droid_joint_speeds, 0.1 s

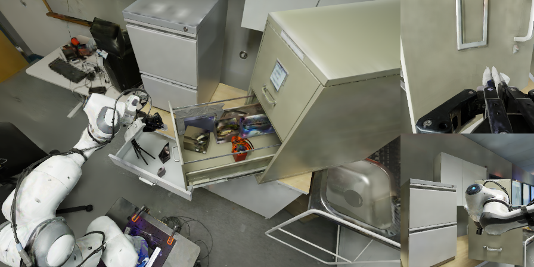R joints -13 -26 35 -126 -34 118 -7, 513 82 342, 50 -54 -68, -45 51 -74, 0. Camera 102 -346 1116, 49 28 -82, 50 -87 0

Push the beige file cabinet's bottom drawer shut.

[0.02, -0.01, -0.01, -0.01, -0.01, 0.00, 0.01, 1.00]
